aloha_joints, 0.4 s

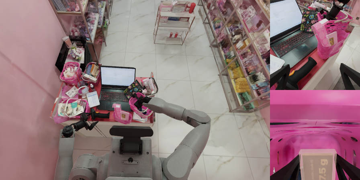R joints -66 -43 97 99 -79 -43 -13, 564 -42 64, 29 34 -89, 78 -62 1, 62. L joints -38 26 32 -133 17 28 59, 347 307 240, 61 -67 -43, -74 -68 0, 89. Camera 30 -6 1318, 48 -1 -88, 3 -100 2
[-0.661, 0.446, 0.562, -2.323, 0.297, 0.493, 1.030, 0.99, -1.157, -0.751, 1.700, 1.729, -1.378, -0.749, -0.223, 0.69]

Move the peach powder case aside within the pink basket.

[-0.661, 0.446, 0.562, -2.323, 0.297, 0.493, 1.030, 0.99, -1.114, -0.738, 1.672, 1.707, -1.337, -0.706, -0.207, 0.57]
